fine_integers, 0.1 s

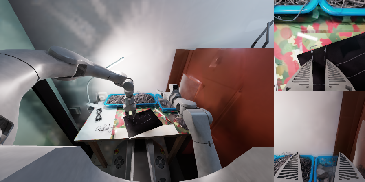R 379 -221 227, 97 1 -23, 1 -100 0, 119. L 249 82 18, 0 0 -100, 4 -100 1, 41. Base. Camera -234 25 573, 87 0 -50, 0 -100 0
37935,-22089,22726,-24621,-159,-19477,11887,24915,8210,1757,31360,658,69,4052,0,0,0

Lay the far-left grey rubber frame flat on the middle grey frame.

37955,-22108,22739,-24618,-154,-19479,11885,24938,8211,1768,31359,639,55,3515,-29,6,0
